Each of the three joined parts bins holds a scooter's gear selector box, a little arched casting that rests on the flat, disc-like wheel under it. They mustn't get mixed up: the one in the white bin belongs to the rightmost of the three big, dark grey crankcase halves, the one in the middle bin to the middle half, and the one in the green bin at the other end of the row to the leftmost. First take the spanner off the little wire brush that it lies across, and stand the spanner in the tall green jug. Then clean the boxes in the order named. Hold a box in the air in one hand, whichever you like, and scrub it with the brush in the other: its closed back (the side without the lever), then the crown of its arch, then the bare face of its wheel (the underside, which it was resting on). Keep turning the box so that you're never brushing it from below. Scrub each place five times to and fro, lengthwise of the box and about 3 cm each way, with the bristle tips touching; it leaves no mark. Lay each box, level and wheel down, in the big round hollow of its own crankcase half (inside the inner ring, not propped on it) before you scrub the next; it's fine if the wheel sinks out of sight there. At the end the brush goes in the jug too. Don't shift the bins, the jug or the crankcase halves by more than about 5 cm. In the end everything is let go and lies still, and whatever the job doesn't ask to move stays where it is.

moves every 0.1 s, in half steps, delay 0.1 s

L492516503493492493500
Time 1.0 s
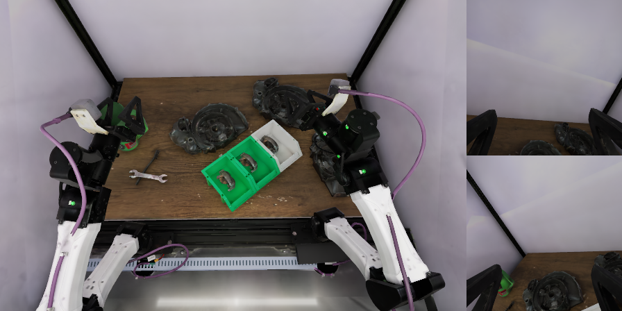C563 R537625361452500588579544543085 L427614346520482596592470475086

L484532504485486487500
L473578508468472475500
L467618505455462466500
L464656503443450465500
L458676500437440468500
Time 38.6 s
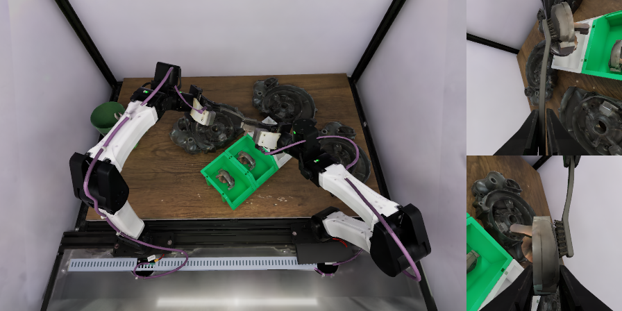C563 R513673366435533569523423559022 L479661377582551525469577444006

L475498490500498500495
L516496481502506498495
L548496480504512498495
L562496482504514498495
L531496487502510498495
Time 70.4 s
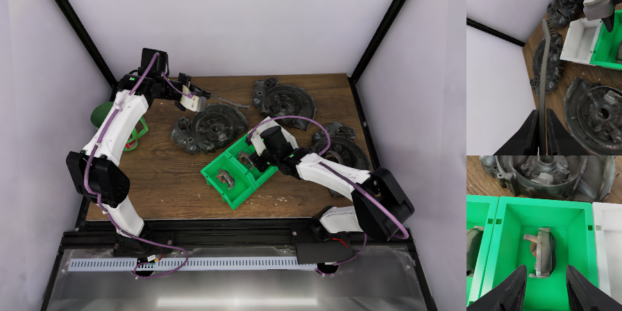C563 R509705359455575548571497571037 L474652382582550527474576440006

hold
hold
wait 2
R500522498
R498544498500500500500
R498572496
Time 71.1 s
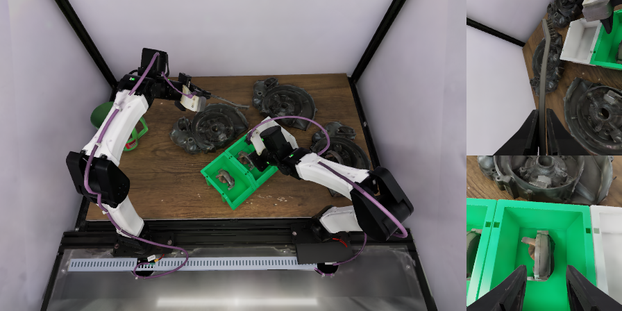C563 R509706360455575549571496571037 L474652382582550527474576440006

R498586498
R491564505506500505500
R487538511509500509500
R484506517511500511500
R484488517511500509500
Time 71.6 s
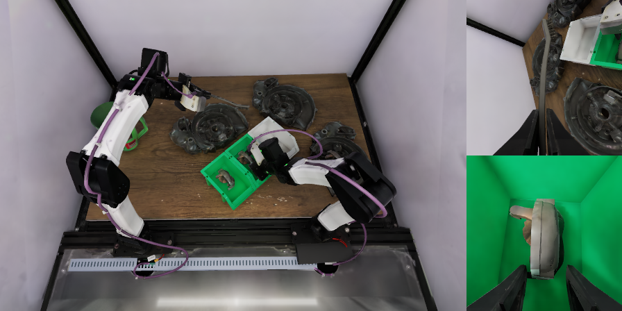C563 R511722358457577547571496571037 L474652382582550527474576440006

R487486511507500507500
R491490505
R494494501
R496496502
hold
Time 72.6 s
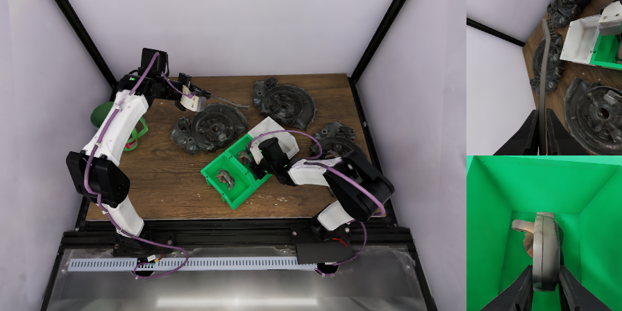C563 R509721359455574549571496571022 L474652382582550527474576440006

R500500500500500500479
R500500500500500500479
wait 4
R500480500 L500498502
R500462500
R500426500 L500496502
R498390502 L500494502498500500495
R491342511512490501490 L500492502
R484302521526482502490 L500488504498500502495
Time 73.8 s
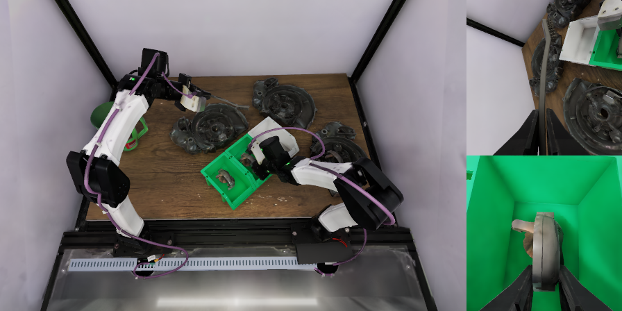C563 R511714357458578546571497571022 L474653382582551526473575439006

R490300525549460494490 L502478502
R500316524566442484490 L500472502500500502495
R508356525579432473490 L498476500
R507380529587430468490 L498482500500502502495
R501388534593432471490 L498490496502502504495
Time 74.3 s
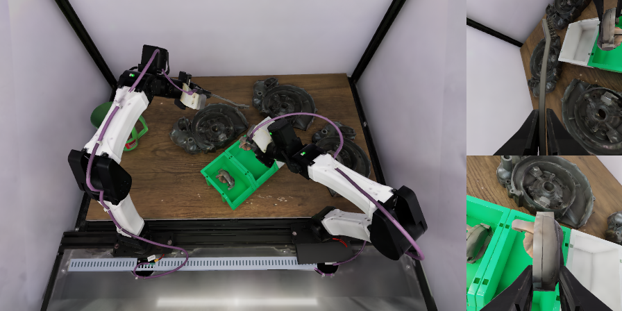C563 R512689359452569554552472581022 L474651382582552525473573438006

R495386536599434473490 L499494492503504506495
R491392535592446482490 L497500488505504507495
R489400531584456488490 L496504484505504507495
R485412527562470498490 L494508481505504507495
R486420523548480506490 L492516475506502505495
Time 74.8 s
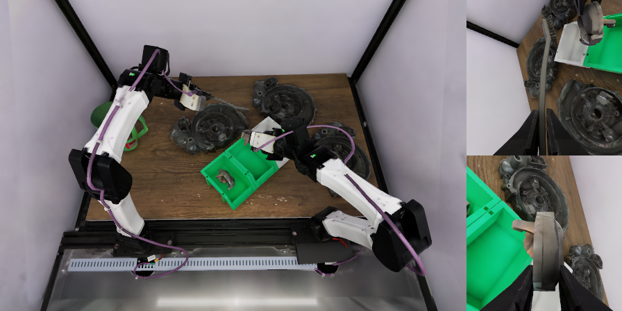C563 R514682362445556562516434574022 L474654381581554522470571436006

R486426519535486511490 L492502479508502503495
R487430515531490513490 L493486485512500501495
R487432515527492513490 L498466496516500499495
R487432513527492515490 L498466498516500499495
R487432513525492514490 L498470498514500501495
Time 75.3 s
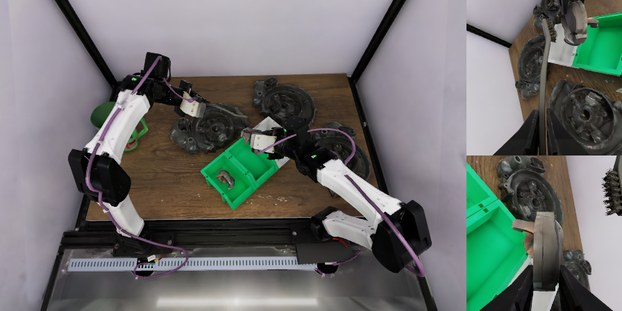C563 R513681362444554563513431571022 L473658378580556520469569435006

R489434513525494514490 L498472498514500501495
R491446513519496512490 L498474498512500501495
R491462511513498507490 L498480500510500501495
R493478509508500505490 L498492502506498501495
R497486508 L497500506
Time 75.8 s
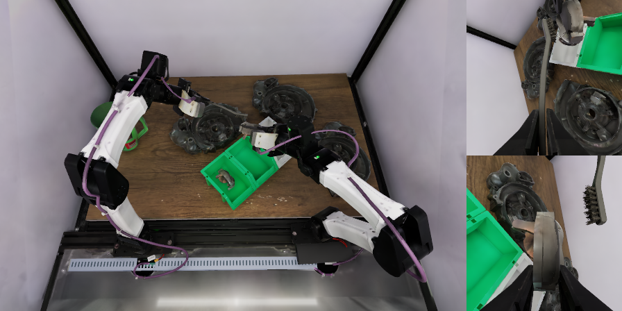C563 R512674363439545566515425565022 L473654377581554523469573439006

R497492506 L497504506
R500494504 L498506502
R500496504 L500506500
R500496502 L500506500
R500496502 L500506500
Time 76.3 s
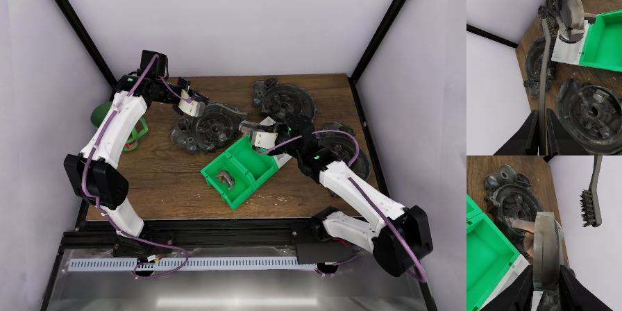C563 R512673363439543566515424564022 L473654378580554524469573440006

L500506500
hold
R500504500
R500508500
R502506500
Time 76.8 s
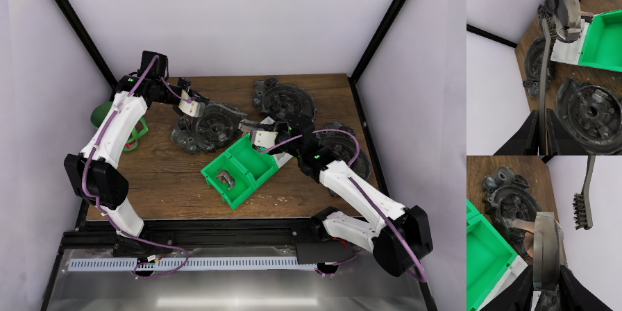C563 R512672364439543566515424563022 L473654378580554524469573439006

R502504500
R502504500
hold
hold
hold
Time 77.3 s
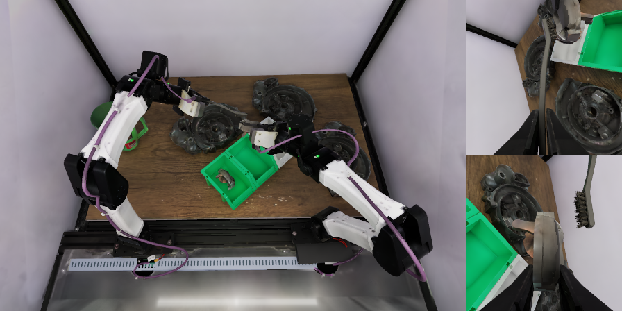C563 R512672364439543567516424563022 L473654378580554524469573439006

L499510492504496502495
L498518484506492505495
L496520478508492503495
L498506480514494501495
L497500486512498499495
L499504490508500501495
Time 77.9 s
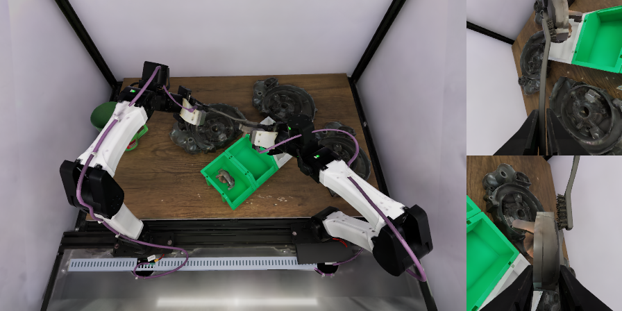C563 R512673364439544566515425564022 L472659374579555528470574440006

L519506494504504500495
L537510493500506502495
R500496502 L555508495500510502495
R500496502 L560510498500512502495
R500494502 L524510502498506502495
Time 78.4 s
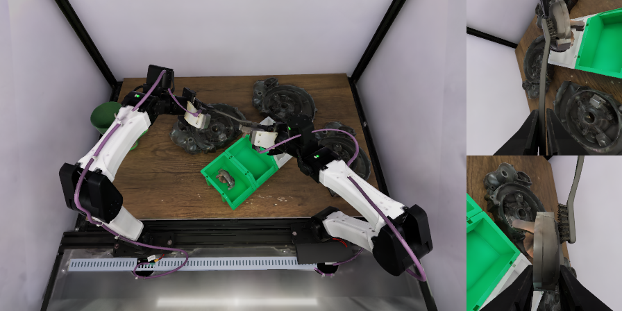C563 R512674364440545566515425565022 L478659372580553527468576443006

R498494502 L487508505498500502495
R498494502 L455506504496492504495
R500494502 L442504503496490504495
R500496502 L468506497496496504495
L505502490498504504495
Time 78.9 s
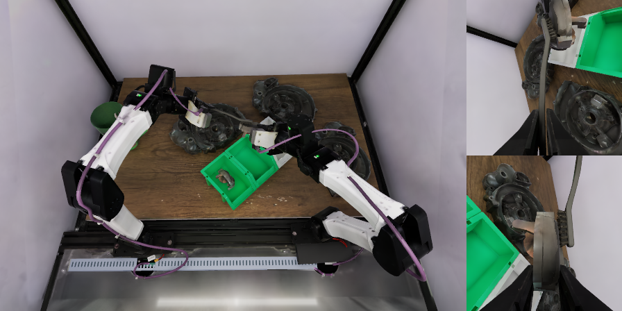C563 R512673364439544566516425564022 L476660374580554528470576442006

L539504488498510502495
L557504489498514502495
L529504493498508502495
L492506499
L456508502496494504495
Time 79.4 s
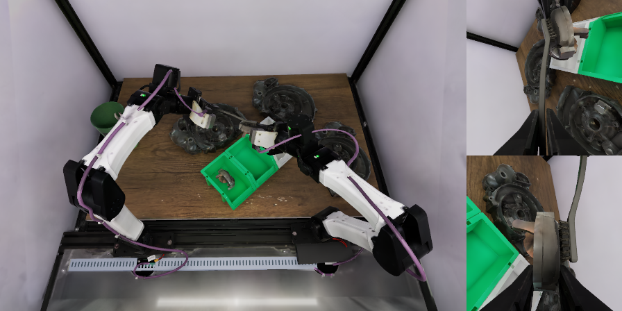C563 R512673364439544566515425564022 L480659373581553526468577444006

L440506500496490504495
L470508495496496504495
L507504489496504502495
L541504488498512502495
L557506489498514502495
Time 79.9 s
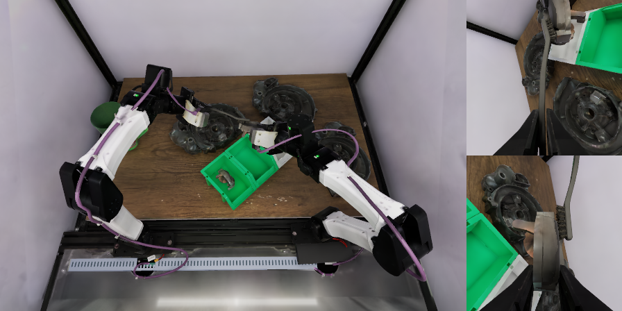C563 R512673364439543566516425564022 L476659374579554529470576442006

L529504493498510502495
L490508497496502502495
L456508500496494504495
L440506498496492504495
L468506495496496504495
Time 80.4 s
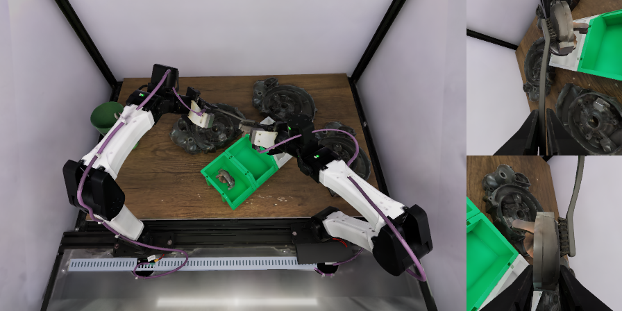C563 R512673364439544566516425564022 L477660374580554528470576442006

L507504489496504502495
L541504486498512502495
L557504489498514502495
L529504493498508502495
L492508499496502502495
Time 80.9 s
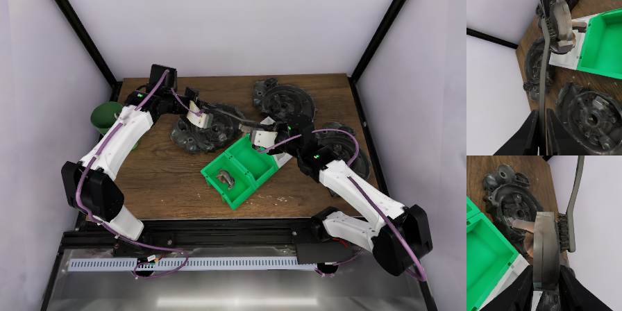C563 R512673364439544566516425564022 L480659373581553526468577444006

L456508502496494504495
L440508498494490503495
L468506495496496502495
L507502489496504502495
L541502488498512502495
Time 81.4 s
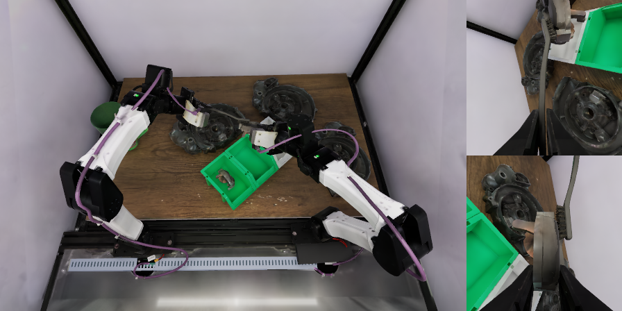C563 R512673364439543566516425564022 L474660375579554530470575441006

L557504489498514502495
L529504493498510502495
L490506499498502502495
L456508500496494502495
L440506498496492502495
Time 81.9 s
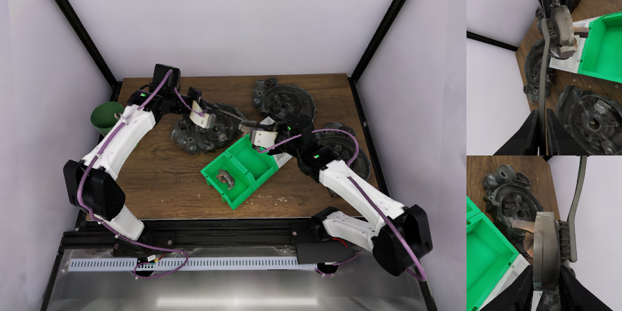C563 R512673364439544566516425564022 L479659374580553527469576443006

R500500498 L449488505496494502495
R498500498 L467468513496500502495
R498494498496498502490 L488442525507500489495
R500490498491496505490 L496422538520500476495
R502478498481494508490 L499428528554500461495
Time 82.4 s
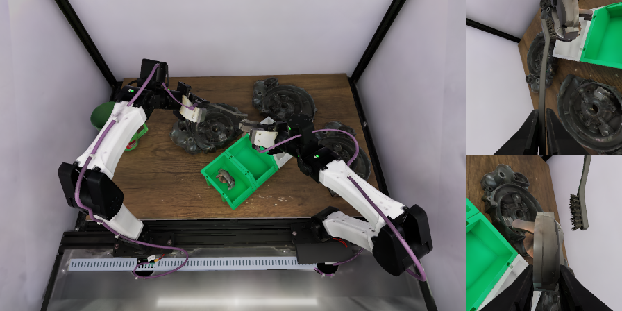C563 R512672364439543567516424563022 L473655377579552532472577443006

R500468498473490512490 L504420520587502452495
R502466498465492513490 L501416490619504449495
R501476494459490512490 L502382480646506447495
R499484492457492512490 L496392455655512452495
R499494488455492510490 L488410431661514459495
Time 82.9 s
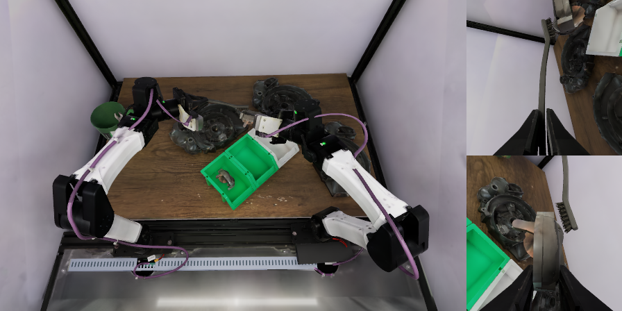C563 R513661368435544562521432570022 L472653376587516546492598481006

R497506486457494506490 L488432416650518468495
R495510486461496504490 L487446406639520477495
R497512486472496503490 L491464425612518484495
R499516484478496502490 L493482451581510489495
R500520482480496502490 L492478473557504493495
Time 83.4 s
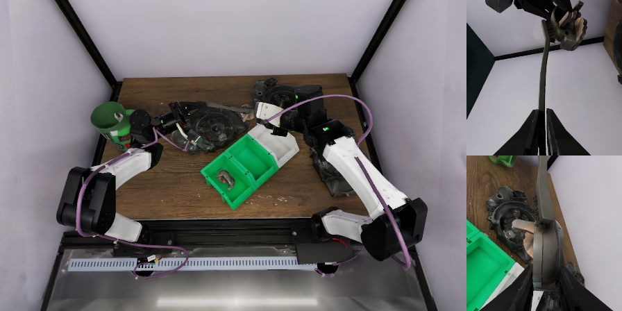C563 R513659369434549556523441578022 L472652367591481536506594534006

R498518482482496502490 L491468489537498493495
R498516482484494502490 L490472497524496496495
R498516482484494501490 L491486505514494497495
R498514484486494501490 L491496511508494499495
R499512488490496501490 L491500513504494498495
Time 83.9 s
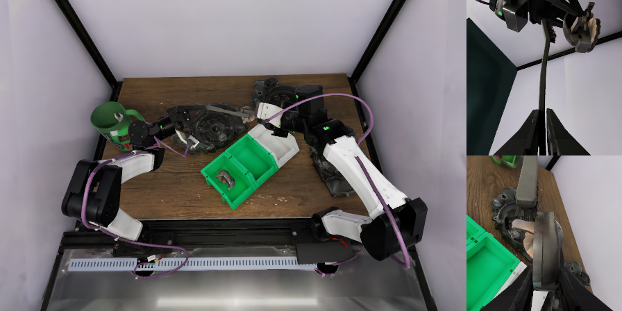C563 R513660368433552553522446581022 L472648364591473531509587548006

R499508492494498499490 L493502515502494500495
R500504496 L495504514
L497500510
L497498508
L499498508
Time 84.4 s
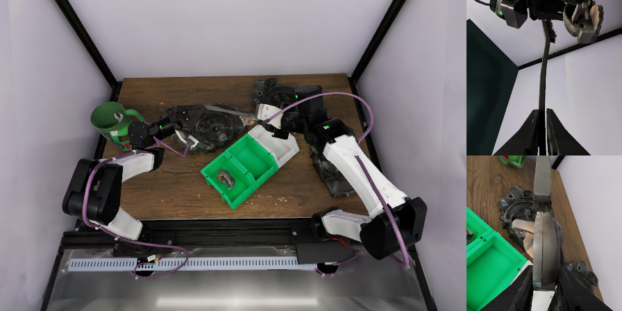C563 R513662367432554551521448583022 L471649365591473532508586550006

L499498506
L499498506
L500498504
hold
hold
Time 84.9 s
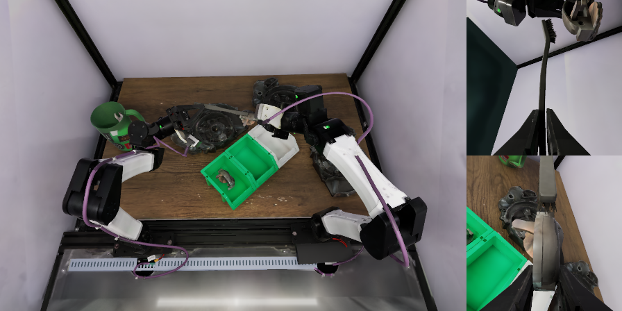C563 R513661367432553551521448583022 L471649365591473533508587549006

hold
L500496500
hold
hold
hold
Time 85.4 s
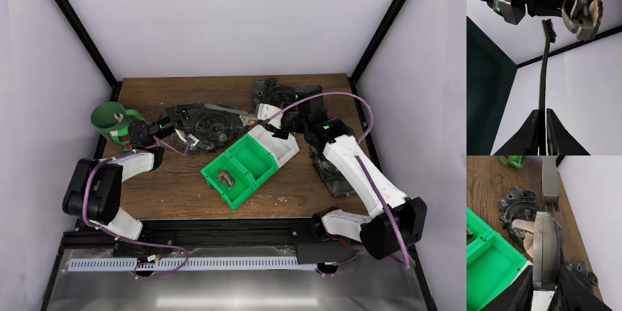C563 R513661367432553551521448583022 L471649366590473533508587549006

hold
L502506500498496502495
L504512502498492504495
L506520505496492504495
L508524503496494504495
L508524499
L510528497
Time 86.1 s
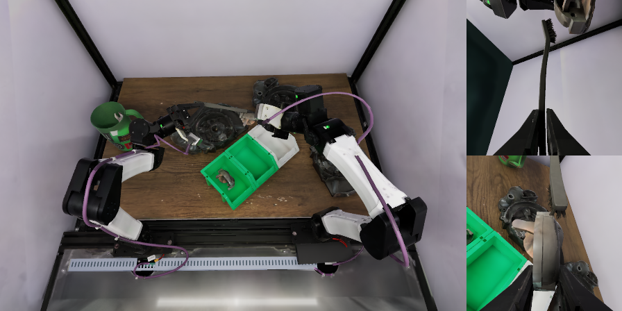C563 R513661367432553551521448583022 L470651368589475538504588548006

L527526494498502502495
L545524492498506502495
L559516487500512502495
L564506486500514502495
L531508489500510502495
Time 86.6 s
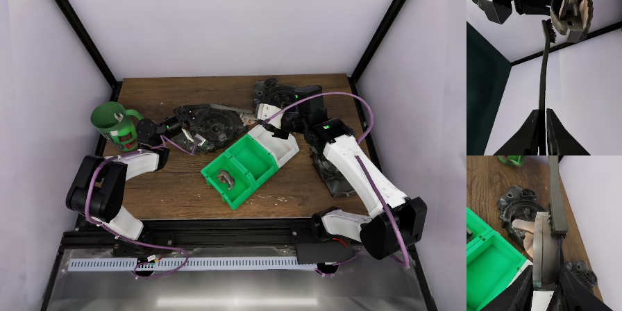C563 R513662367433554551522448583022 L477652368590475536506588547006

L495512491498502504495
L464516495500496504495
L450518493500494504495
L477514488500498502495
L514508479500506502495
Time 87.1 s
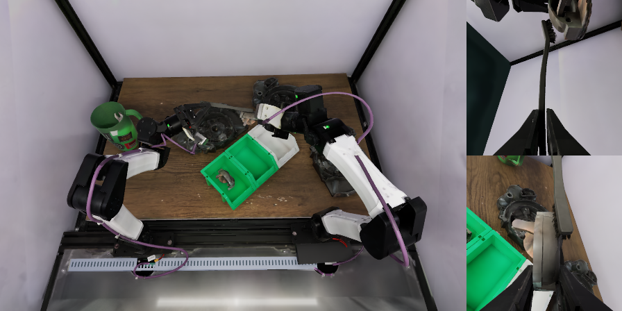C563 R513662367433554551522448583022 L474653370589475539504588547006

L549500470502516502495
L563498470502518502495
L534502475502514502495
L497510486500506504495
L464516495500496504495
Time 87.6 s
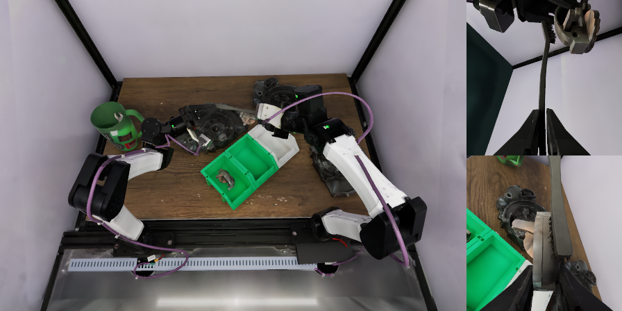C563 R513661368433553552522448582022 L479652368590475535507588547006

L448518495500494504495
L481516486500500504495
L518504476502508502495
L549502470502516502495
L561500472502518502495
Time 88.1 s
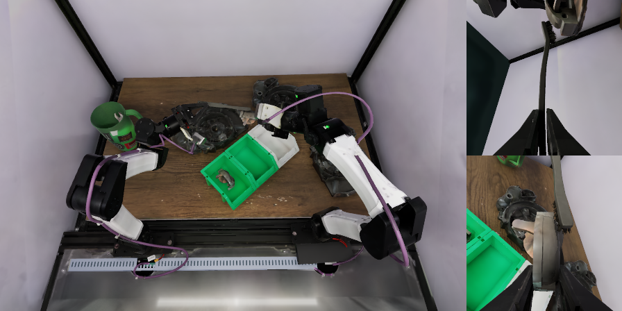C563 R513661367433553551522448582022 L474653369589475539504588547006

L532502479502512502495
L497510488500504504495
L464516495500496504495
L448516497500494504495
L479514486500500504495
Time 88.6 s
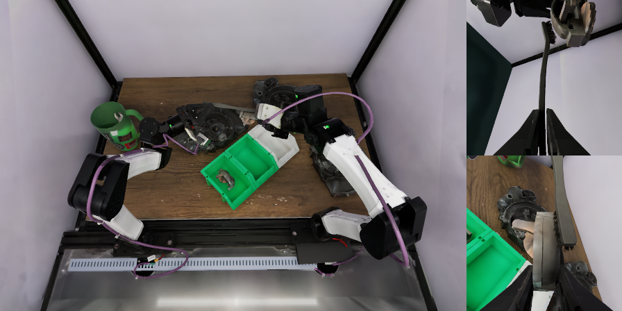C563 R513661367433553551521448583022 L476653369589475538505588547006

L518504476502508502495
L549502470502516502495
L563500472502518502495
L530502479500512502495
L495510487500504504495
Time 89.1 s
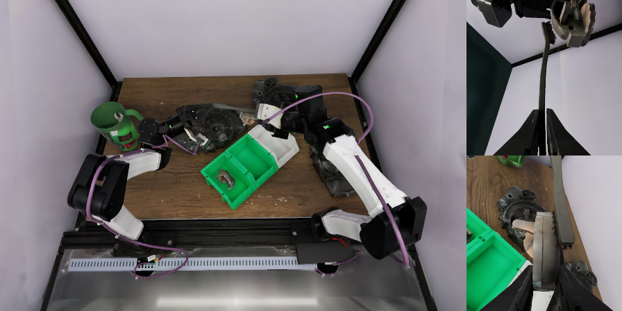C563 R513661367433553551521448583022 L479652367591475534507588547006

L462514496500496504495
L448516497500492504495
L481512486500500502495
L519502474502508502495
L549500470502516502495
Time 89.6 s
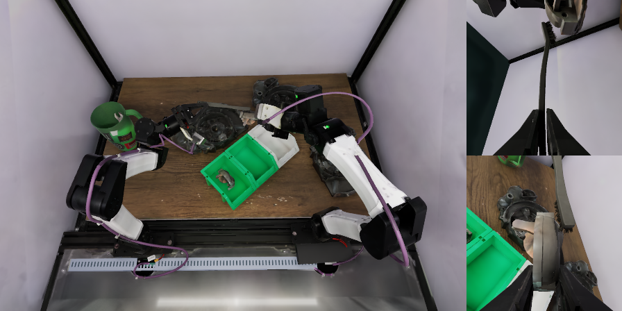C563 R513661367433553551521448583022 L473653370589476539504588546006

L561498472502518502495
L532502479502512502495
L495510487500504502495
L464514495500496504495
L448516495500494504495
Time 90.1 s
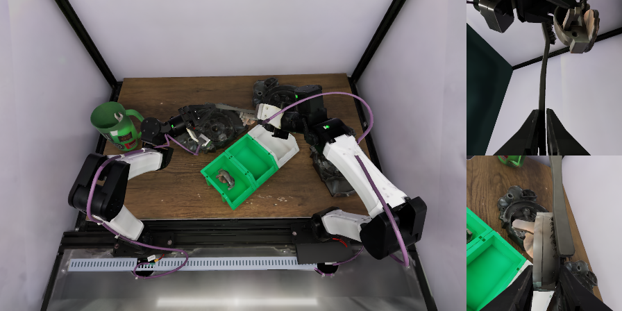C563 R513661367433554551521448583022 L477652369590475536505588547006

L454498480
L465476463
R498494500516492499490 L475458464484508499495
R498490502532484497490 L481452470466514497495
R500482504571474495490 L490458497426516495495
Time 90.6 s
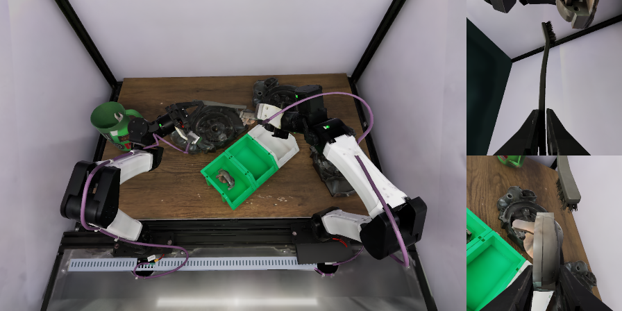C563 R513660367432552552521446581022 L469648368588475540504589546006

R502486504599466491490 L498460524394518496495
R507488509620468485490 L506472541370514496495
R507472515636470483490 L510494545354512496495
R506454517646478481490 L512528541343504499495
R509442511654484480490 L515550538341500503495
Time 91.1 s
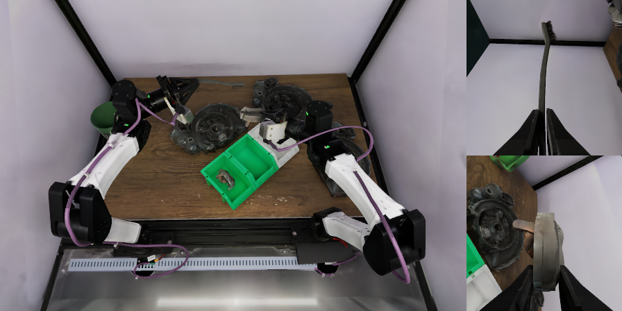C563 R514659367423523560505409541022 L468630376589493544509600498006

R512438505653492480490 L518578526346494512495
R516442501649500480490 L519592512356492519495
R520452496628508484490 L521598486379496523495
R523458490610514488490 L523596464401500525495
R521470490573514495490 L521588442430504518495
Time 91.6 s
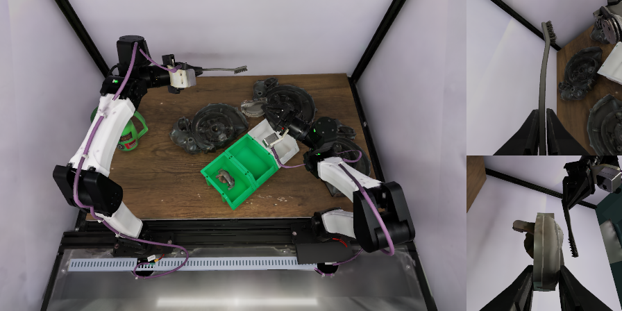C563 R514651368417479552494411455022 L471634386585534541505571430006

R519484492544514500490 L518568437455506510495
R516502499518512504490 L513542449474506504495
R517520510502514502490 L512522461486506499495
R516536520490514503490 L511500467494506497495
R516542526484514502490 L511494469496508496495
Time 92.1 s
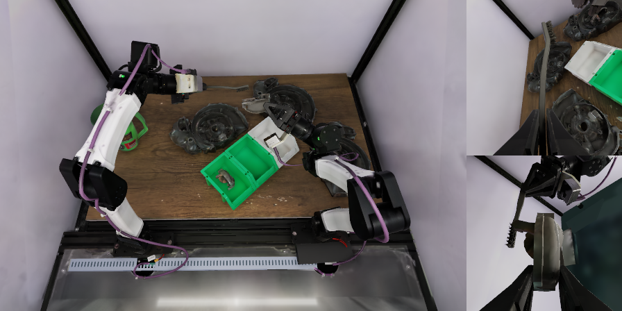C563 R515644364417466544495425434022 L472643382582546534502557418006

R516540528484514502490 L513490471496508496495
R514524525488514503490 L513490471497508494495
R512508519494512503490 L513490473499508494495
R509500513496508504490 L510490479499506494495
R503500508496504502490 L507492489499506494495
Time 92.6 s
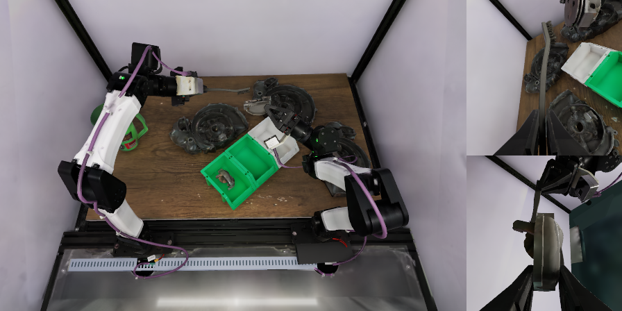C563 R516649367420468551492422438022 L472642379583546532501556417006

R502502504 L506496497
L504502500
L502504504
R498496496 L499504506
R498496496 L499506506
